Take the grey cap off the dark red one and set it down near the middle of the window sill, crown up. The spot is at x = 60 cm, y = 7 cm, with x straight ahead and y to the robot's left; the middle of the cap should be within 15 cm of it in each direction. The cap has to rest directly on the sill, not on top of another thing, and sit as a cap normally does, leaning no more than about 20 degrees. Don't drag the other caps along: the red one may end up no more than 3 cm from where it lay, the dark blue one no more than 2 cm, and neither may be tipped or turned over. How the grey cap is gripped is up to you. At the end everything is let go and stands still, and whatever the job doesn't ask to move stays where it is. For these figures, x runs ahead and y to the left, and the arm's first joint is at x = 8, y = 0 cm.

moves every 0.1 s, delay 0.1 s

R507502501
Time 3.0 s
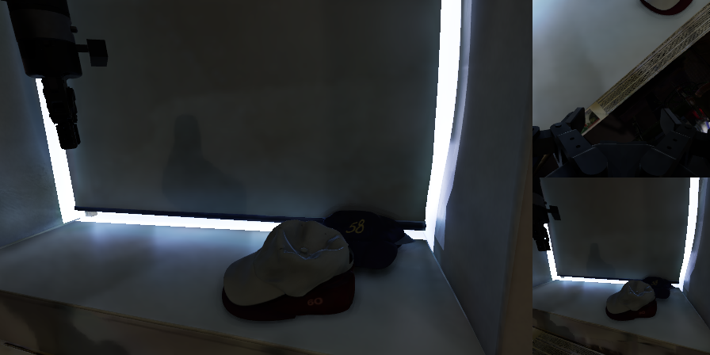C512 R416508372501600503551502414085

R514504503500498499500
R531509506501496499500
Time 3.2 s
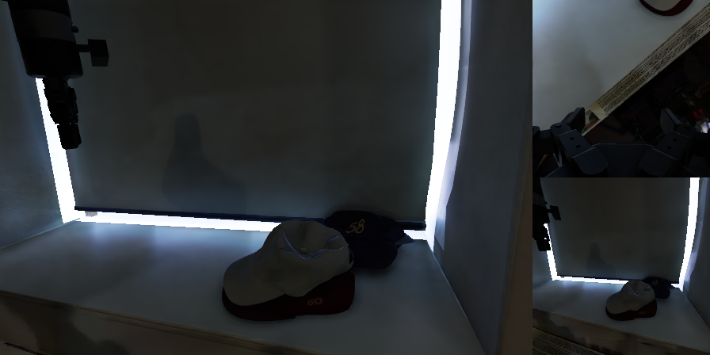C512 R418508372502600503551502414085

R542513509501495498500
R561520512501494498500
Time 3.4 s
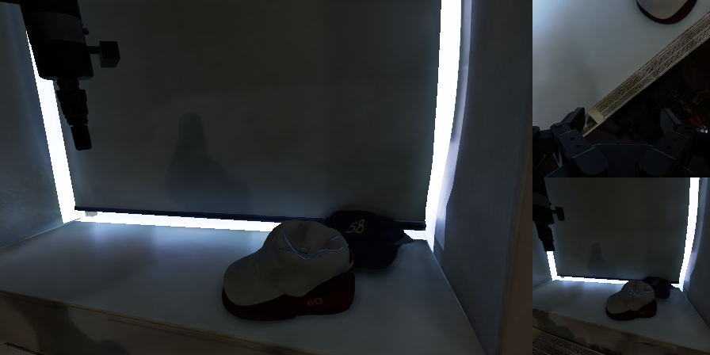C512 R426510374503600505554502416085

R569524514501493497500
R577527514501491497500
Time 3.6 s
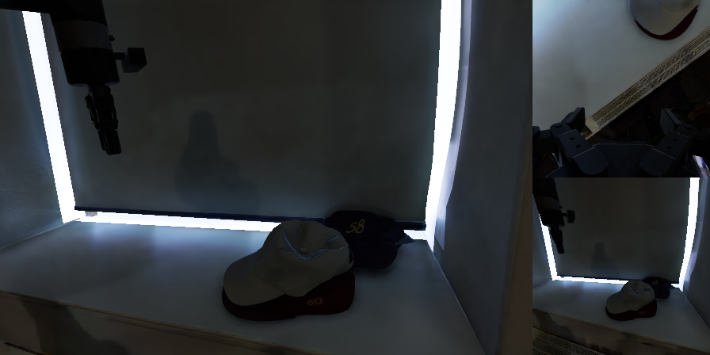C512 R434512376505600505557502418085

R577527515501491497500
R578528515501491497500
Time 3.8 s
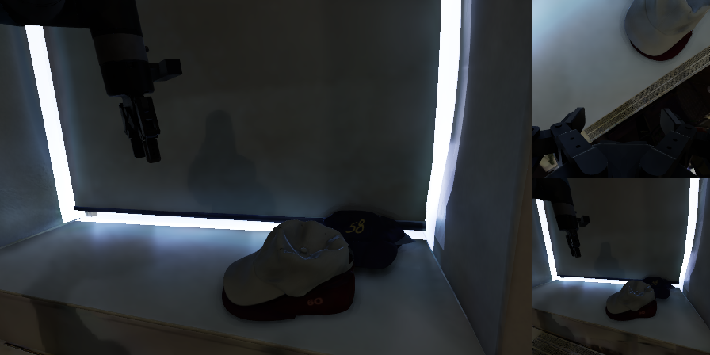C512 R452518379507600507562501422085

R578528515502491497500
R577528515502491497500
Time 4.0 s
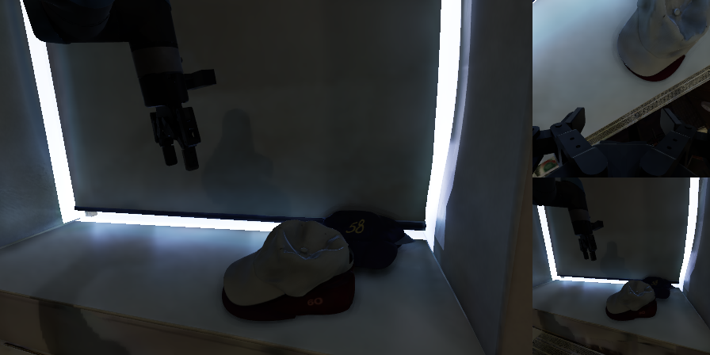C512 R466523382509599508567500425085

R576529515502491497500
R565526513501493497500
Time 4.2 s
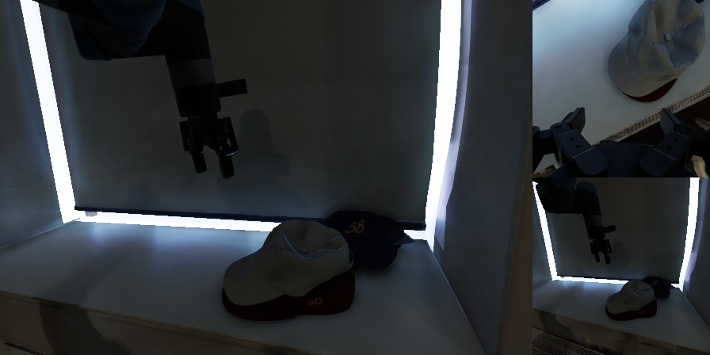C512 R477526384510599510570500428085

R555524511501494497500
R537517507500496498500
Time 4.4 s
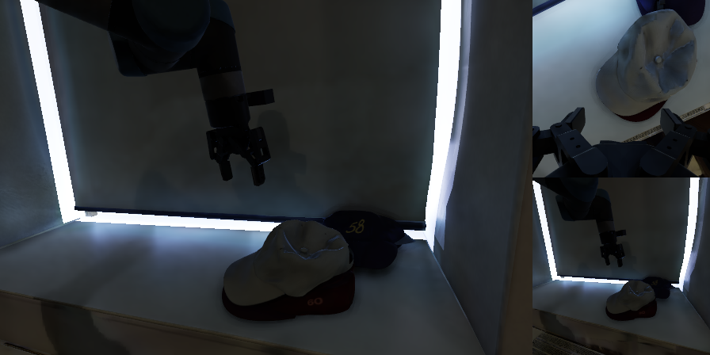C512 R489531386512599511573499432085

R527513504500496499500
R511506501
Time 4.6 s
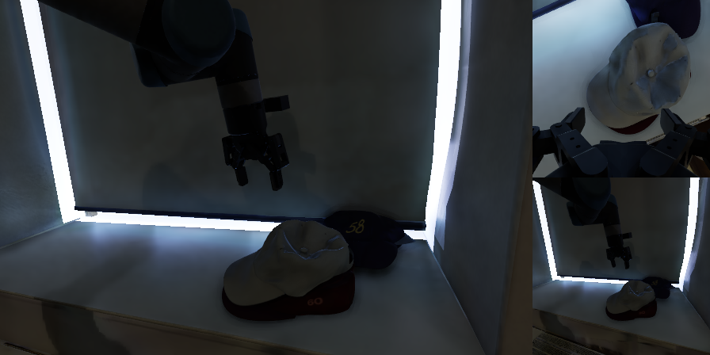C512 R496534388513598512575498434085

R505504500
hold
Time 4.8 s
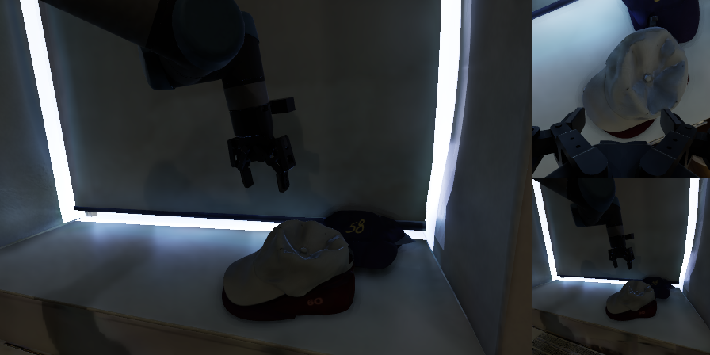C512 R497535388513598512576498435085

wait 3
R502505501
R505509503501500501500
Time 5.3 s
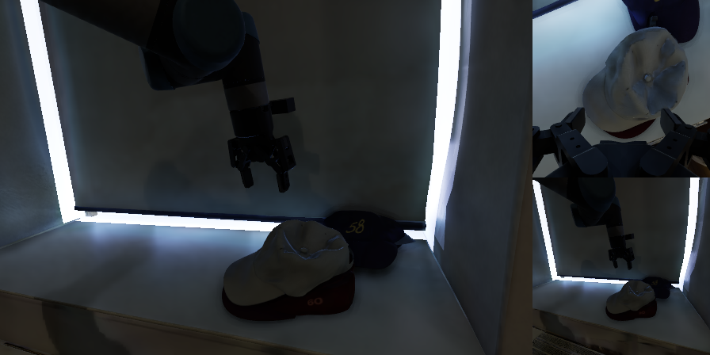C512 R498535388513598512576498435085

R509520506
R512529509502500501500
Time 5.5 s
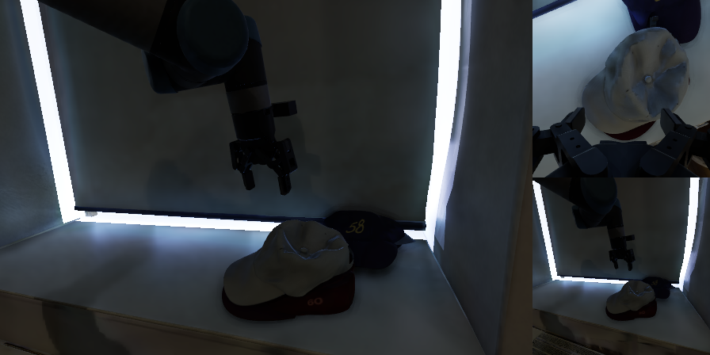C512 R499538389512598513576499435085

R511538509
R509541509502500501500
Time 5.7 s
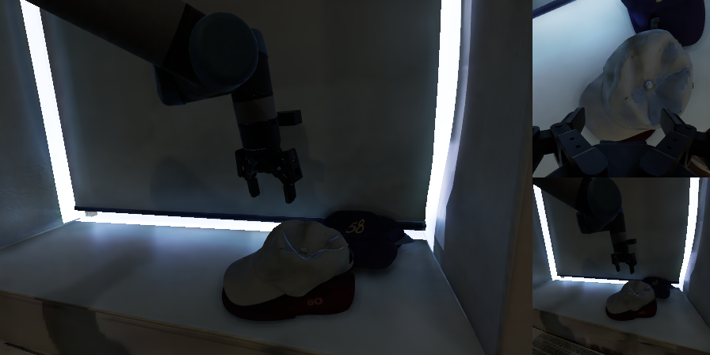C512 R502544391512598514576500435085

R506540507501500501483
R504538507501500501483
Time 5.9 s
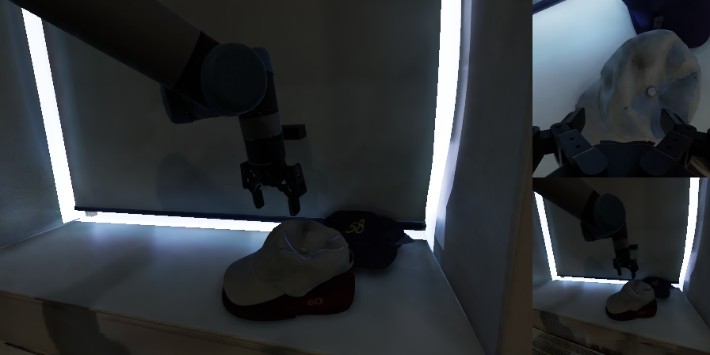C512 R503549392512598514576500435084

R502529504500500501476
R500522503500500501491
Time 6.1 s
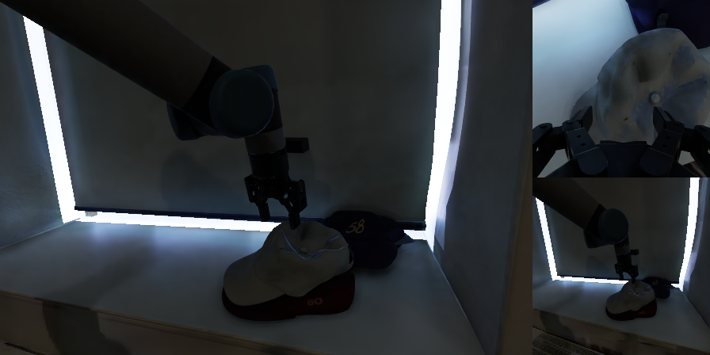C512 R504557393512598515576501435067

R499515502500500501492
R499513502
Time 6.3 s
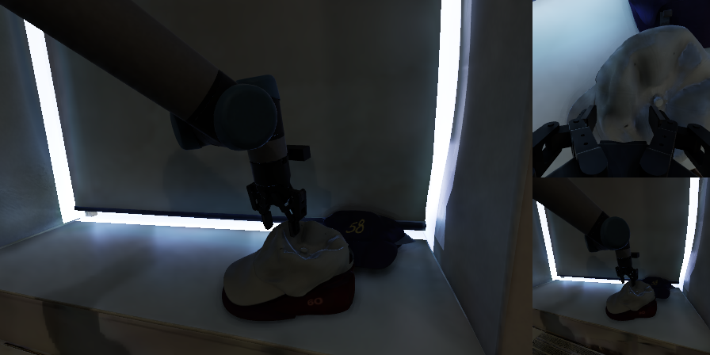C512 R504559394511598515576501435060

R499509501500500501460
R498505500500500500460
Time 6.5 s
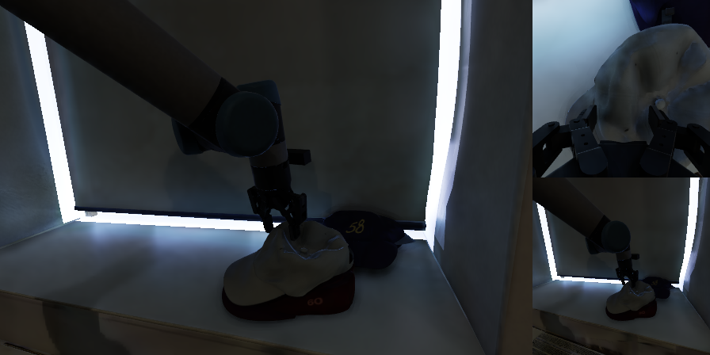C512 R505561394511598515576502435057

R498502500500500500460
R498502500500500500460
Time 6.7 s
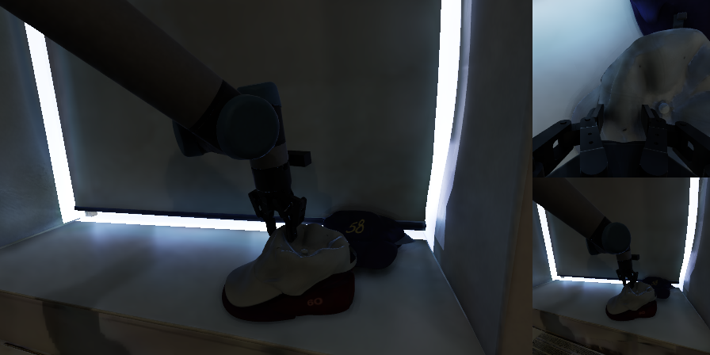C512 R504561394511598515576501435039

R498501500500500501461
R498502500500500501463
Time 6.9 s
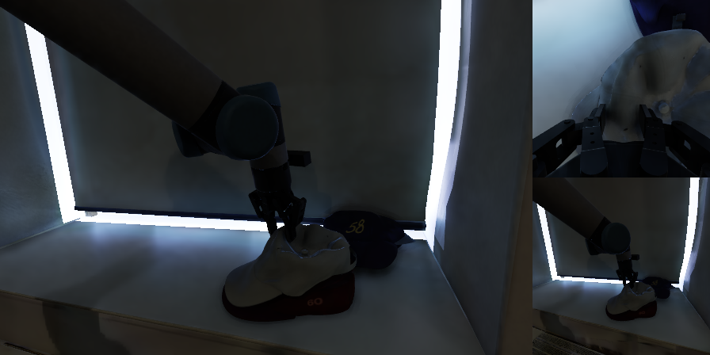C512 R504561394511598515576501435037

R498502500500500501463
R499501500500500500463
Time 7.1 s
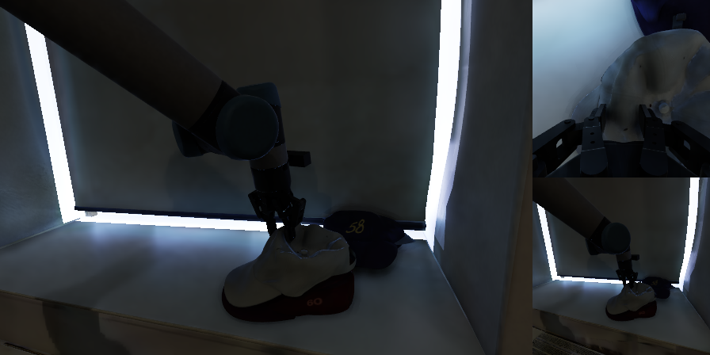C512 R504561394511598515576502435037

hold
R499499500
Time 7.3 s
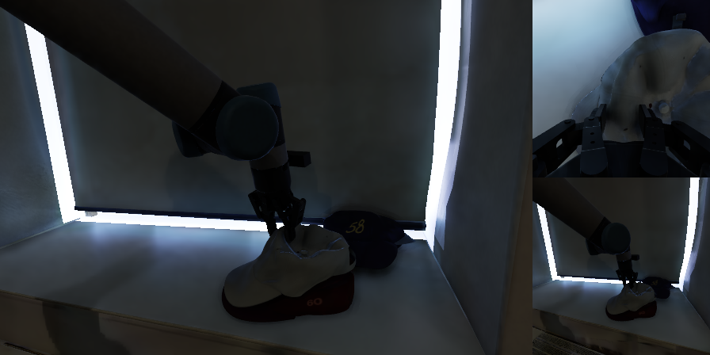C512 R504561394511598516576502435037

R499496500
R499494500
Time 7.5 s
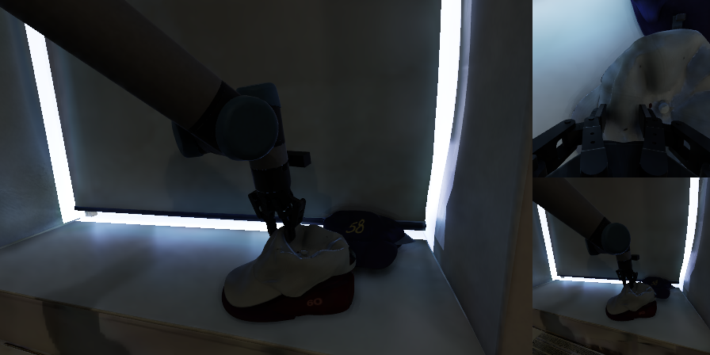C512 R504561394511598515576502435037

R499492500
R500488500
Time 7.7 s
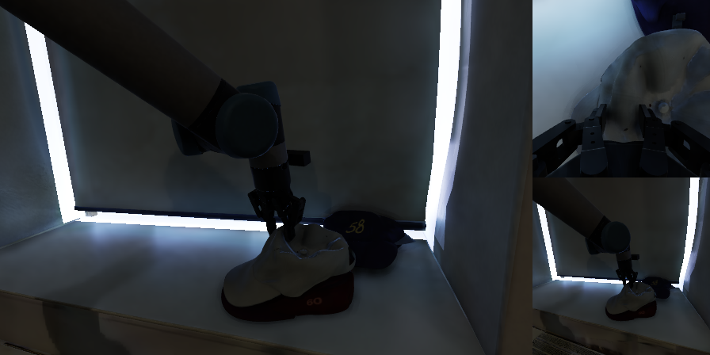C512 R504561394511598515576502435036

R500485501
R500473501
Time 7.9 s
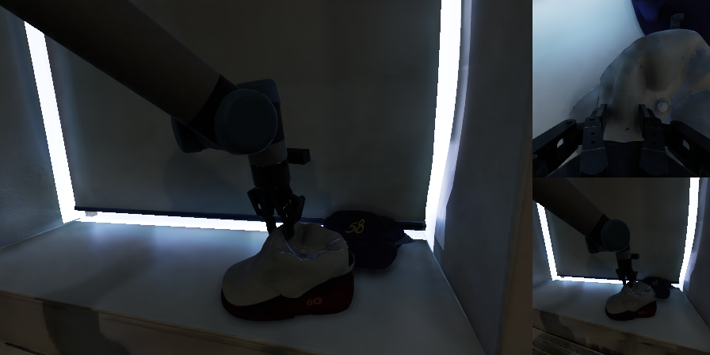C512 R504559394510598515576502435035

R499464502
R496456502
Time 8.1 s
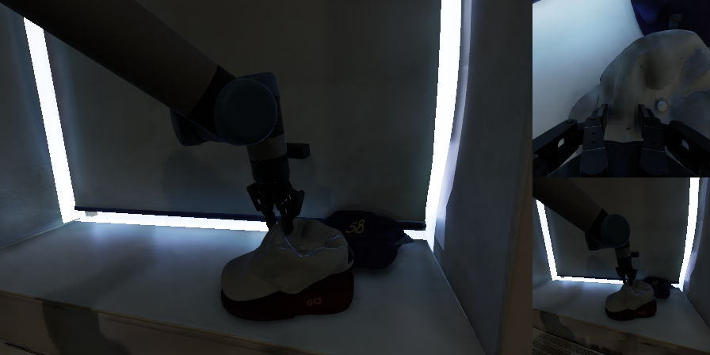C512 R503555394510598515576502435034

R493457504
R492467503
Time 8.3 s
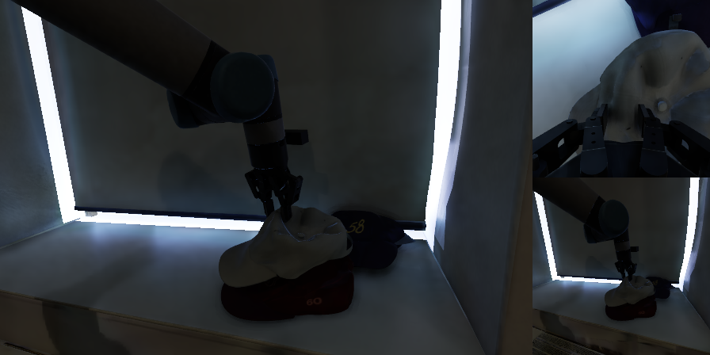C512 R502548394510598515576502435034

R493477504
R497488502
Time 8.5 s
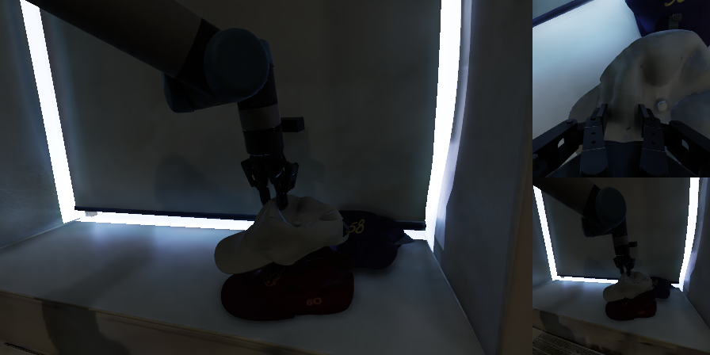C512 R501543395510598515576502435034

R499492502
R501495501
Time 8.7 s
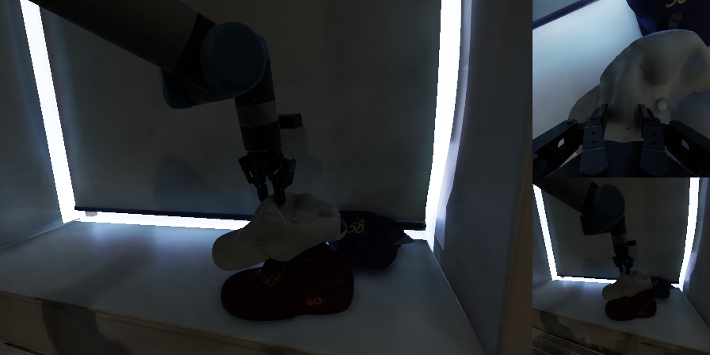C512 R500542395510598515576502435034

R501495500
R501495500
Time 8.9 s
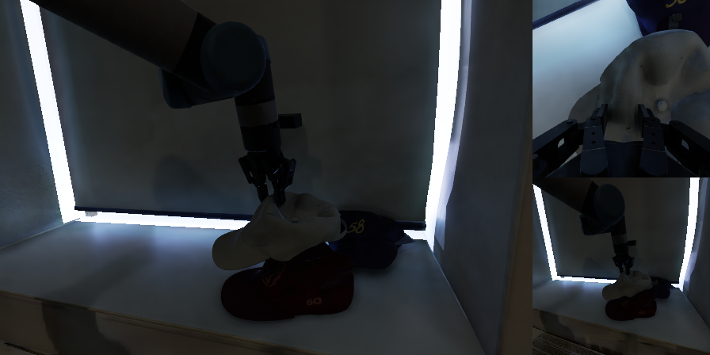C512 R500541395510598515576502435034

R501497500
hold
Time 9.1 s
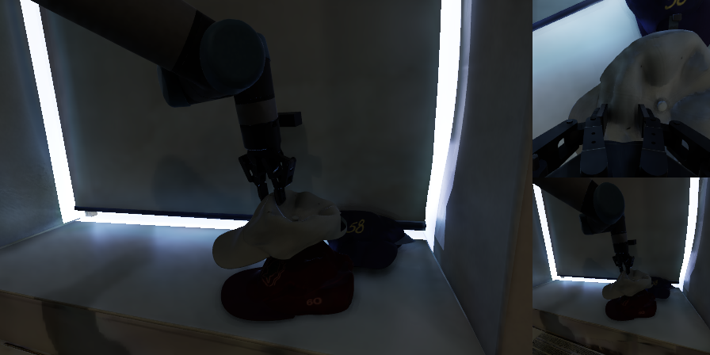C512 R500541395511598515576502435034

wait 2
R494499503
R488499505
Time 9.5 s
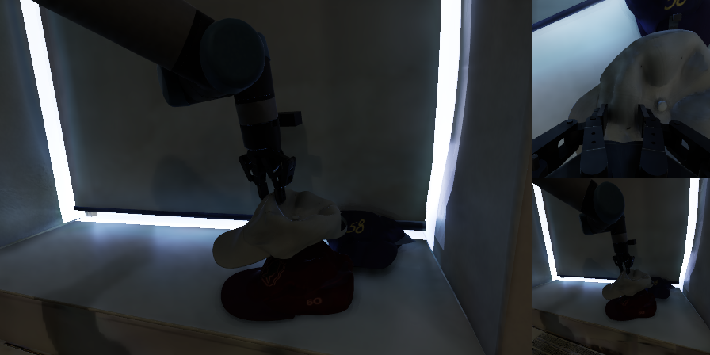C512 R500541395511598515576502435034

R473499510
R463499514
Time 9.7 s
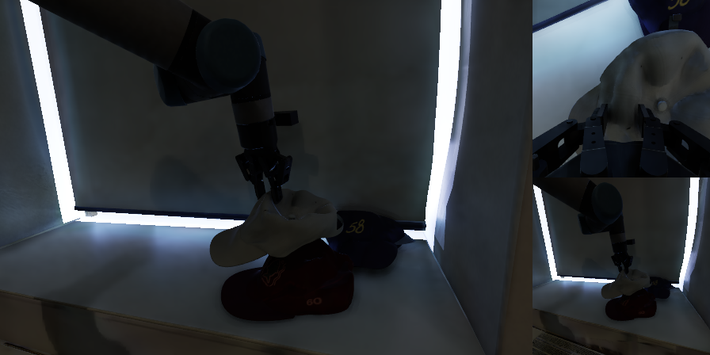C512 R497540397511598515576502435034

R446499520
R437500524
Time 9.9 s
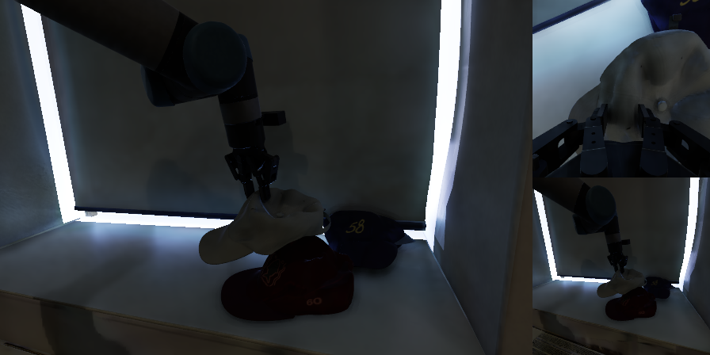C512 R490540399511598516576502435034

R429502526498500501490
R428503527497500502490
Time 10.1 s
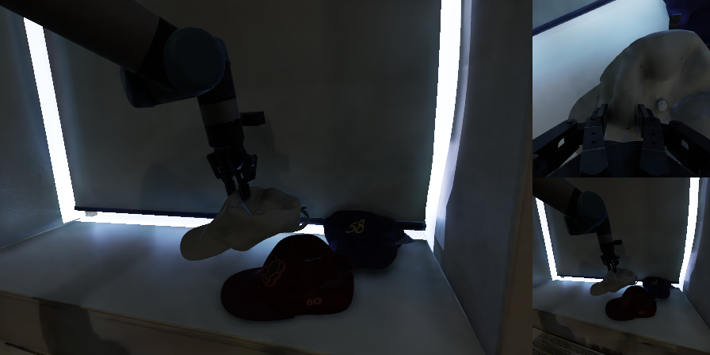C512 R476540405511598515576502435034

R427504527497500503490
R426505527497500504490
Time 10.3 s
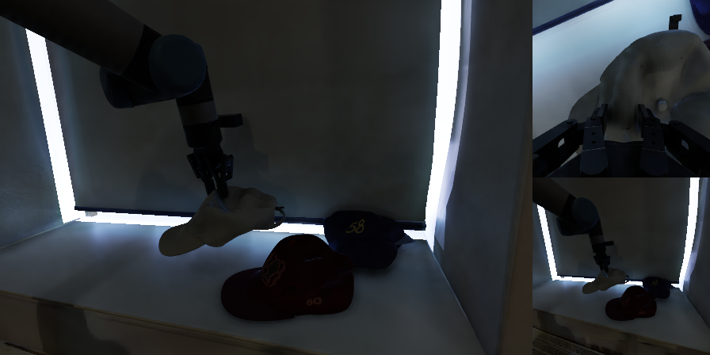C512 R466540409510599513576501435034

R426508526497500504490
R427510526496500504490
